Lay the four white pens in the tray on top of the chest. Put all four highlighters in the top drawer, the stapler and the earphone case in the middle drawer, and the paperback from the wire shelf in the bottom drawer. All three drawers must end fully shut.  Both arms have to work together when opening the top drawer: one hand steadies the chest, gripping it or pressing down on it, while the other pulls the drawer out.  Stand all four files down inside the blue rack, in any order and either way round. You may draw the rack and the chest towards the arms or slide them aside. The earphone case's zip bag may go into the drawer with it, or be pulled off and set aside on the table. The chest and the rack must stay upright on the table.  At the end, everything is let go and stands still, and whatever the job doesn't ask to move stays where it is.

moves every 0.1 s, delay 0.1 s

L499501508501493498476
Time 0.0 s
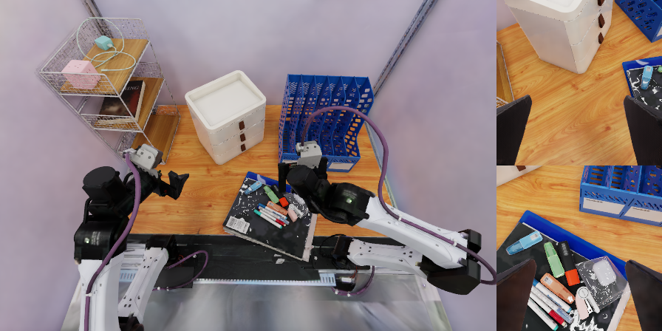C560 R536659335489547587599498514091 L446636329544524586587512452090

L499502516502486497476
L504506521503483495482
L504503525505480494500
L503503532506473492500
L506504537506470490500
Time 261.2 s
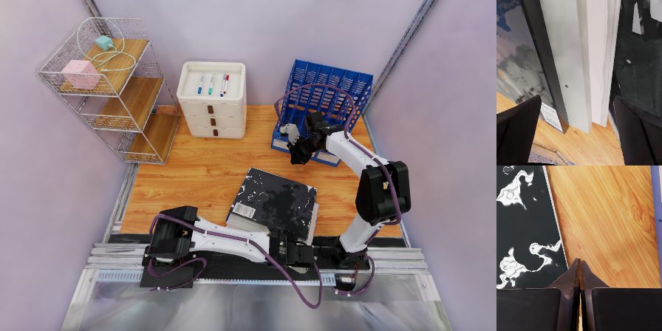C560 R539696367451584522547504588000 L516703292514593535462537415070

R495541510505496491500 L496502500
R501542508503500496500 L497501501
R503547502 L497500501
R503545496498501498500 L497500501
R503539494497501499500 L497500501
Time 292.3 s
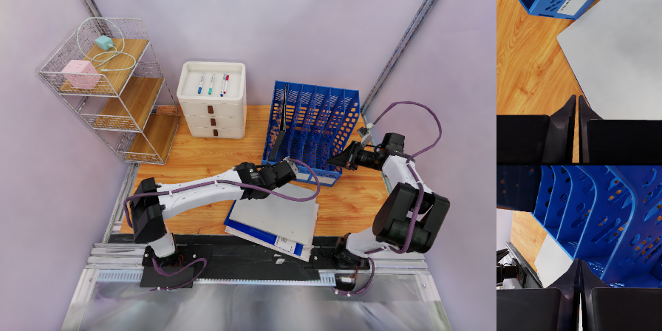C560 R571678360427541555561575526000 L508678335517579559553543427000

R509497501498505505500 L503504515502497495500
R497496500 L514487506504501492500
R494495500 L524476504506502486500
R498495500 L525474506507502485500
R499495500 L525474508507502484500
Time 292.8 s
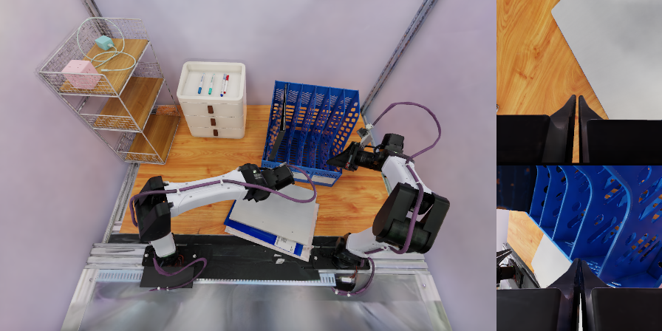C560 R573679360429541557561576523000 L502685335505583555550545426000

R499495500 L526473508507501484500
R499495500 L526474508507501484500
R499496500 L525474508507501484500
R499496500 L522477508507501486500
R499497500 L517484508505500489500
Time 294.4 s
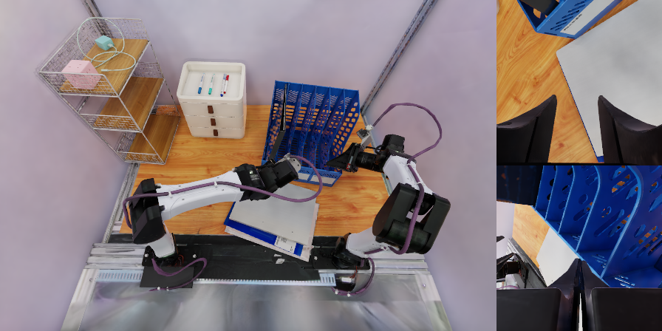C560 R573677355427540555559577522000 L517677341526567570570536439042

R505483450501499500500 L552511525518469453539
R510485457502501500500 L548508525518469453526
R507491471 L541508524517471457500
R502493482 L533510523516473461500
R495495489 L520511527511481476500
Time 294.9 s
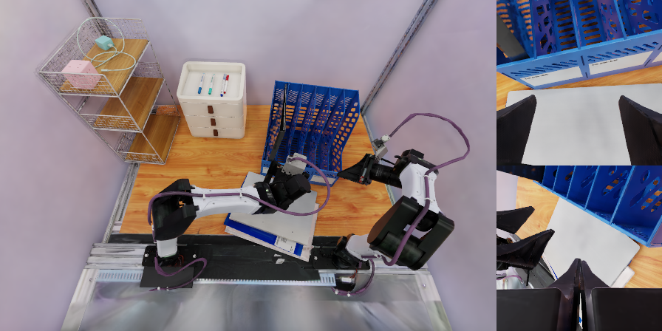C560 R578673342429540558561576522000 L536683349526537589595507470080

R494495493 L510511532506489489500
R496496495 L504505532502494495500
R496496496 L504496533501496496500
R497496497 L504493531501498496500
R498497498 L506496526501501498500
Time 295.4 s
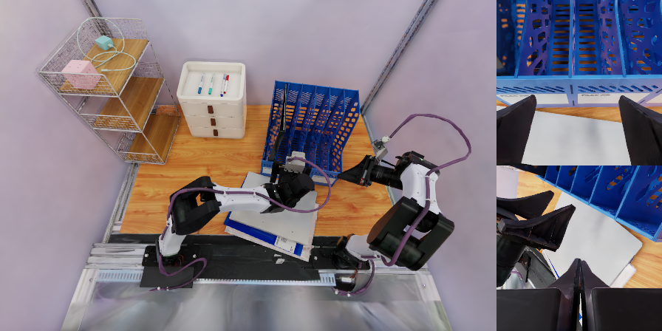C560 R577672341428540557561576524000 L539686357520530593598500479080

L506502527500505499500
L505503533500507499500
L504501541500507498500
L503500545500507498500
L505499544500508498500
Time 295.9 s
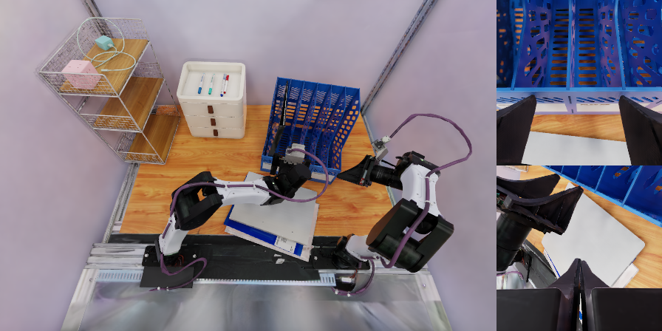C560 R576671341428539557560576524000 L539687365523531592597500475080

L505499542500508498500
L506498539500508498500
L506498538500508497500
L505498537501507497500
L505498536501506497500
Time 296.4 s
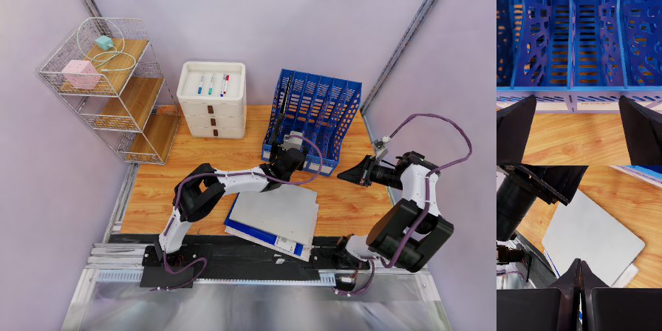C560 R576671341428539557560576524000 L540688377529533590595500469080

L504497527501504497500
L503497519501503497500
L502496512501502497500
L502496510501502497500
L501496510501501497500
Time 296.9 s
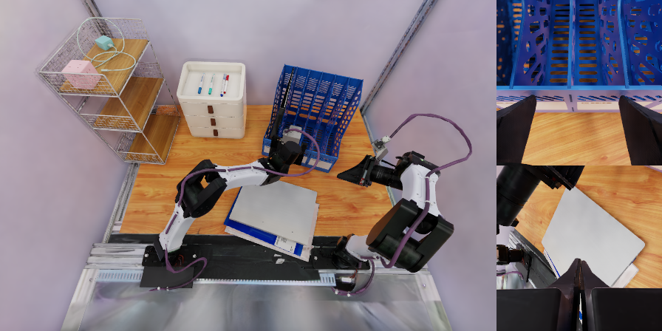C560 R576671341428539557560576524000 L541688383532533589594500466080

L501496510501501497500
L501496510501501497500
L501497508501501497500
L501497505
L501497502
L501498500
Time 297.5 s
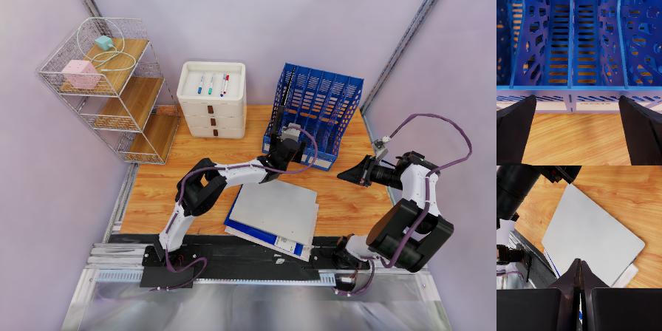C560 R576671341428539557560576524000 L541688385534532588593498464080

L501498499
L501498499
L501498499
L501498500
L501498500
L501498499
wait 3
L494501488498502507500
L487503478495504513500
L476499457492508523500
L464495438489511531500
L453488419486515537500
L447484410485517540500
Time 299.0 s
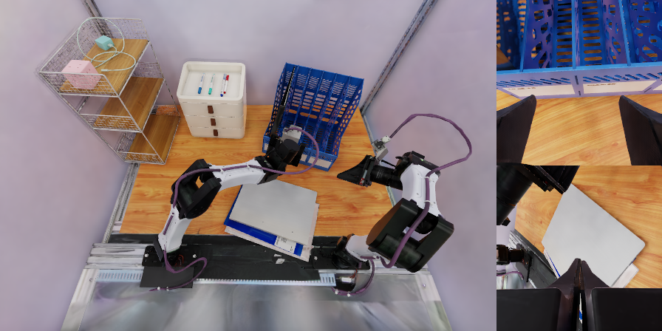C560 R576671341428539557560576524000 L536684376534541584590510458080

L438489409484518542500
L431499409483517545500
R491509511505493489500 L430510408483518547500
R482518522510486478500 L433514406482519548500
R468527528512477469500 L443520407480525546460
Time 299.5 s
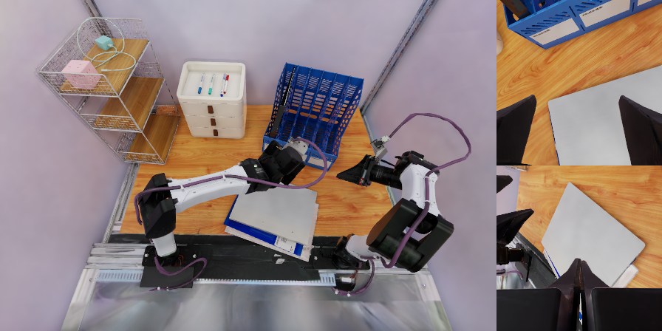C560 R575672342427540555561575527000 L525672350534559573575530441080

R462532531514474463500 L451521411478530542460
R461533531515473461500 L460524415475534537460
R463534532515473460500 L465528416473537535460
R466534535516473459500 L470532415471538534463
R468530540519472459500 L473537414470539534480
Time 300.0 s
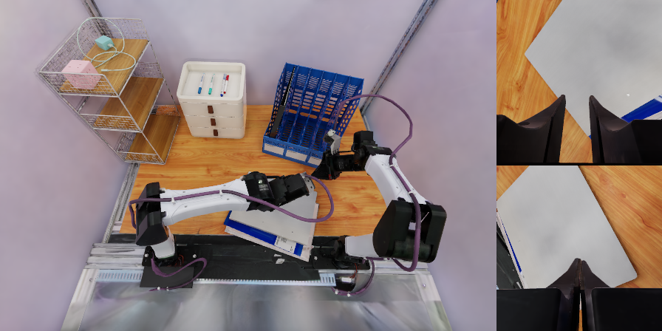C560 R553686347429565526563544564000 L519678319531585542531533411000

R467526544522471460500 L473544413469540536500
R466524546523470461500 L470549414469540539500
R471524544522475468500 L472548417470539537500
R476524540520480475500 L475543422471537534500
R489523533517489484500 L477539441479526525500
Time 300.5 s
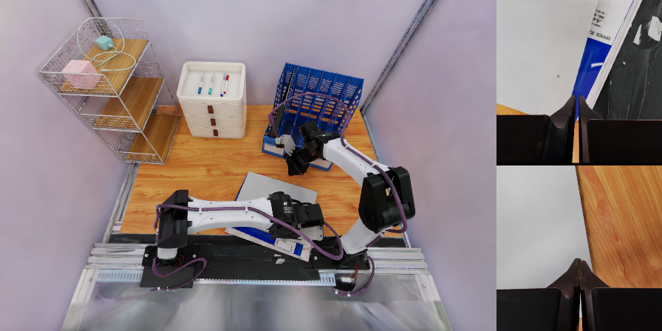C560 R536699356450586512543512590000 L523694292514599503481506402000

R495521530515495491500 L477535459486516518500
R499520526513499496500 L473532476491508514500
R501524519510500497500 L473533486494504512500
R502527512507500497500 L469537489495503513500
R502526510506499497500 L468537490496503514500
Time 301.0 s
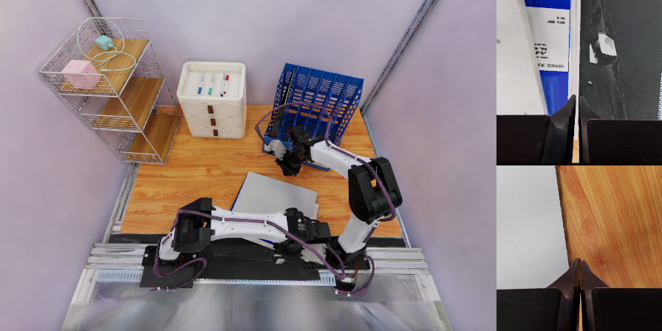C560 R535708360454587516540504592000 L524703284509599494469497405000

R501520511507499497500 L468533490496503514500
R501517512507499498500 L469530490496503513500
R501515510506499497500 L466528490496503514500
R502516508505499497500 L463527490496502516500
R502512507505500497500 L463521490496502516500
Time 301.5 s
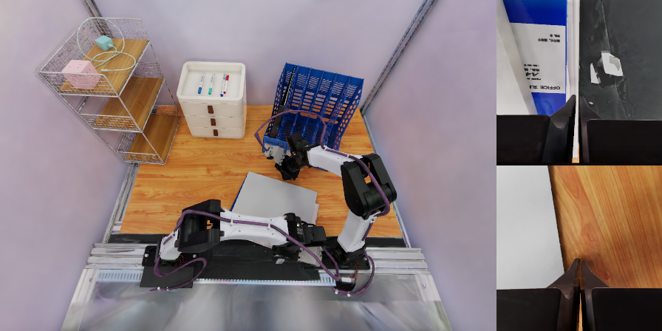C560 R535716360454588515539504592000 L524713284508599493469496405000

R503511507504500497500 L464516490496502515500
R504511505504500496500 L464511490496502514500
R504511504503500496500 L465508491496502514500
R504511503503500496500 L464507490496502514500
R505511503503500496500 L464507490496502515500
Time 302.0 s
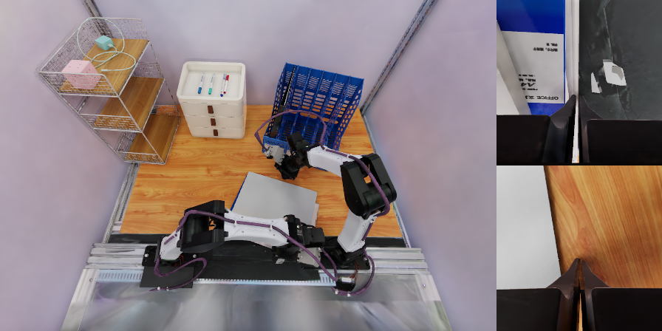C560 R535716361454587517539503592000 L524715284507599493469496405000

R505511503502500495500 L465506491497502514500
R505511502502500495500 L467506492497502514500
R505511502502500495500 L468506492497501513500
R505511502502500495500 L470506492497501513500
R504511502502500496500 L470506492497501513500
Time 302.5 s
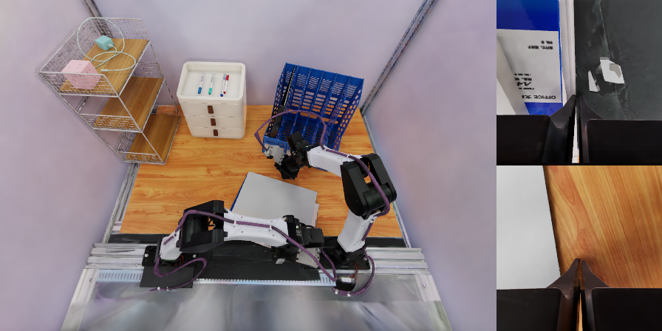C560 R535716361453587517539503592000 L523715284507599492467495406000

R504511501502500496500 L470506493497501513500
R504511501501500496500 L470506493497500513500
R505511499501500496500 L470505493497500513500
R505511499500500496500 L470505493497500513500
R505511498500500496500 L470506493497500513500
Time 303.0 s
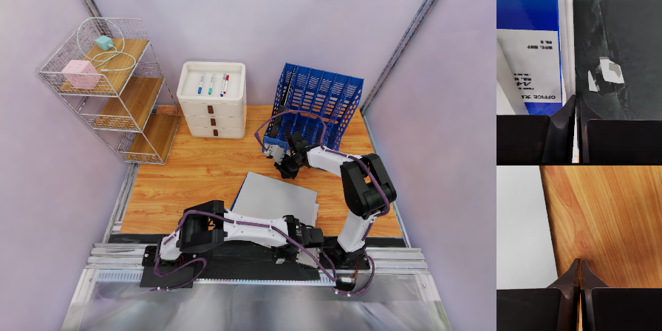C560 R534715362453586519539501592000 L523715284507599492467495406000

R505511498500500496500 L471505492497500513500
R505511498500500496500 L471505492497500513500
R505511498500500496500 L471505493497500513500
R500500500500500500500 L500500500500500500500
hold
L502499501
L502497501
L502497501
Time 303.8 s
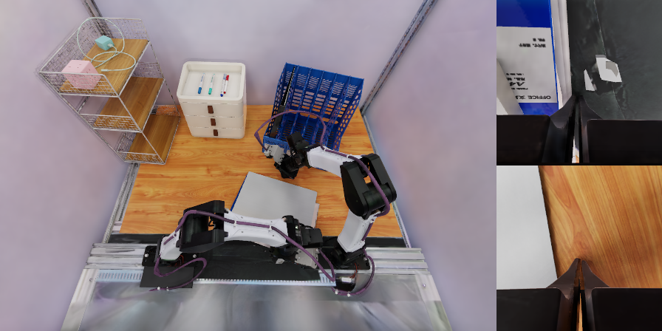C560 R534715362453586519539501592000 L522716283505599491467493406000

L502497502
L502497502
L502497501
L502497501
L502497501
R503490495498500498500 L496485501501500502500
R505480491496500497500 L491472501501500504500
R503467496498500498500 L498460501501500501500
R500453503501500500500 L505452501501500498500
R497454510505500502500 L505460501501500497500
R496459512507500503500 L501469501
R497468508507500502500 L496479501
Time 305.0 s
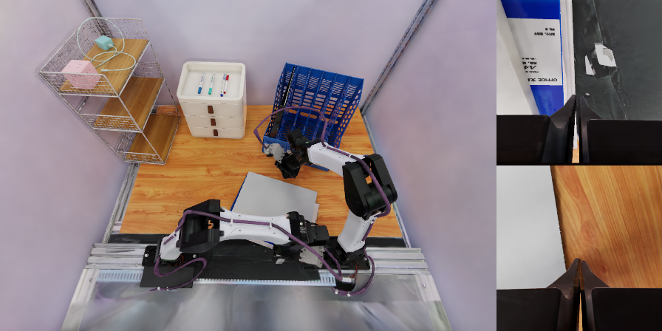C560 R535710360455588515540504592000 L524708283505599491467494406000

R498474507505500502500 L495483501
R497475508506500502500 L498483501
R497475509506500502500 L499483501
R497476509506500502500 L500484501
R497482508505500502500 L501488501
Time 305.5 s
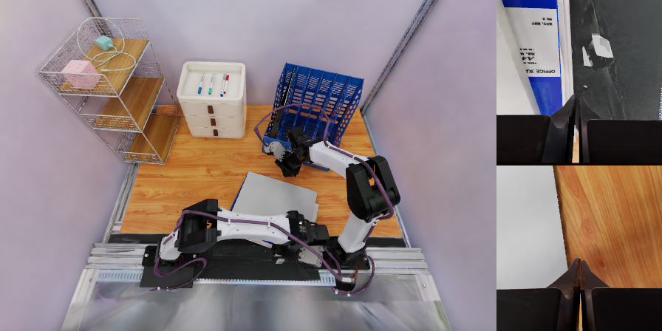C560 R535707360455588516540503592000 L522706283504600491467493406000

R499491504 L502493501
hold
R501504499 L500502501
R501504499 L500503501
R501504500 L501503500
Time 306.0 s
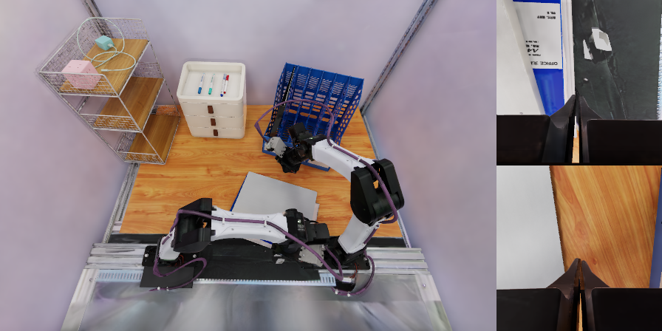C560 R534703362453586520539500592000 L523702283507599492467495406000

R501504500 L501503500
R501504500 L501503500
R501504500 L501503500
R501504500 L501503500
R500504500 L500503500
R500503500 L500503500
R502512501500500497500 L490503498499500505500
R505520502501500496500 L479503496498500510500
R504526502501500496500 L476504495498500512500
R502530500 L476505494497500512500
R501528498 L485516494497500508500
R500523498 L493527495498500504500
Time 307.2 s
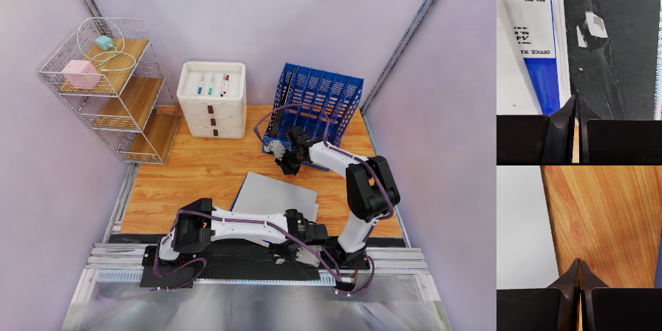C560 R536711362457588519540500592000 L518702283500600492467492406000

R499518499 L494533496498500504500
R498516500 L493537496498500504500
R499518498500499500500 L494535496498500503500
R500520495498499499500 L495532496498499503500
R500516494 L494530496498499503500
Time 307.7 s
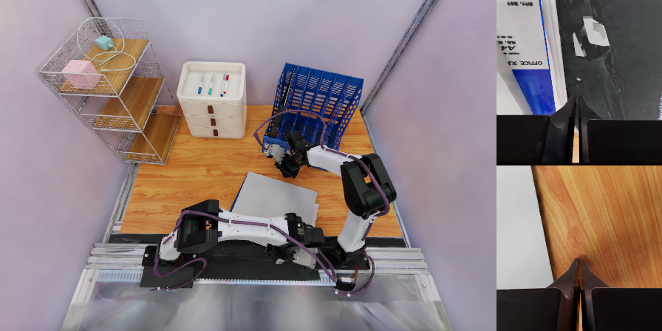C560 R536715363457588520540499592000 L517709283497600492467491406000

R501514493 L492529496498499504500
R501513493 L490525496498500504500
R501514492 L491519496498500504500
R501514492 L493514496498500503500
R501514492 L493512496498499503500
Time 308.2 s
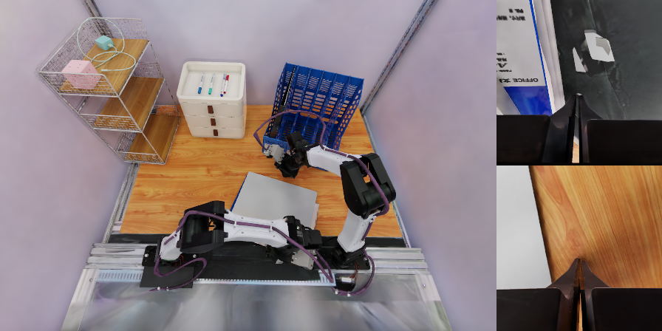C560 R536716363456588521540498592000 L517714283496600492467491406000

R501513492 L493512496498499503500
R502513491497500499500 L492512497498499503500
R502513491497500499500 L492510497498500503500
R502513491497500498500 L494507497498500503500
R502513491496500498500 L497504498
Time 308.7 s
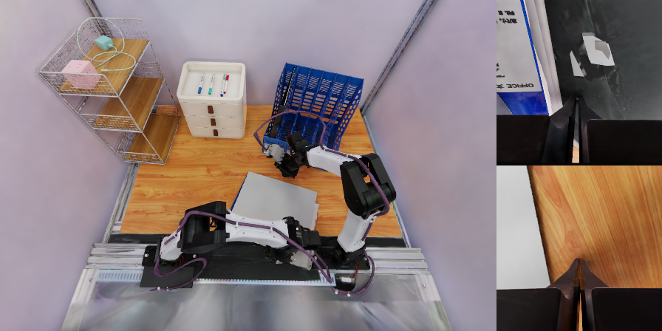C560 R535716364456587522539497592000 L516716283495599491467490406000

R503513490496500498500 L497504498
R503513490496500498500 L497504498
R503513490496500498500 L497504498
R503513490496500498500 L497504498
R503513490495500498500 L497504498
R503513490495500498500 L497504497
R503513489495500498500 L497504498
R503513490495500498500 L497504498
R503513489495500498500 L497504498
R503513490495500498500 L496502498
R503513490495500498500 L496501498
R503513490495500498500 L498501505
R503513489495500498500 L501501512498501502500
R503513489495500498500 L504502519
R503513489495500498500 L507502524
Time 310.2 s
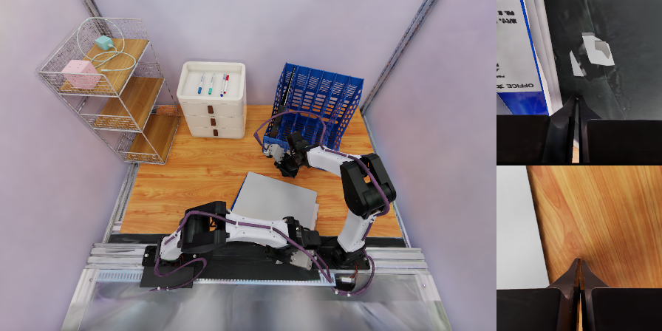C560 R535716364455587522539497592000 L516716283494599489467488406000

R503513489495500498500 L509503530
R503513489495500498500 L509503533
R503513490495500498500 L511505534502501500500
R503513489495500498500 L512507536504501499500
R503513489495500498500 L511507533505501498500
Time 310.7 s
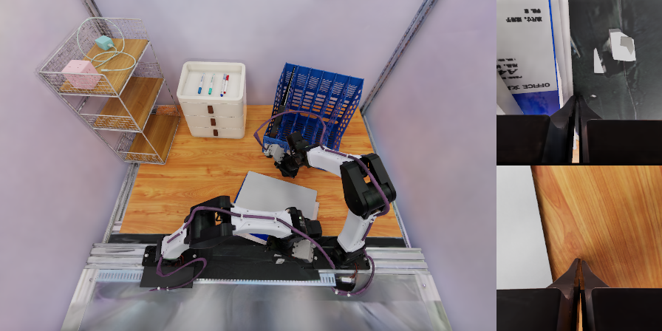C560 R535716364455587522539497592000 L517716288492598484469482407000

R503513489495500498500 L510506529506501497500
R503513489495500498500 L508504523506502498500
R503513490495500498500 L508498518505502497500
R503513490495500498500 L504488515505501498500
R503513489495500498500 L500476512504501500500
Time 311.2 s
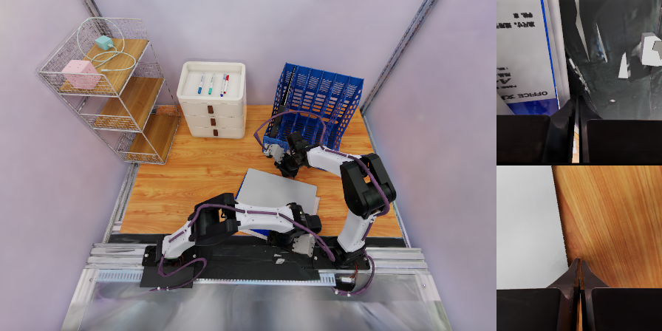C560 R535716364455587522539497592000 L517719291491598485469482407000

R503513490495500498500 L504467511505500498500
R503513490495500498500 L508460510506500495500
R503513489495500498500 L513464516517500490540
R503513489495500498500 L517467521527500484540
R503513490495500498500 L517467524534500481540
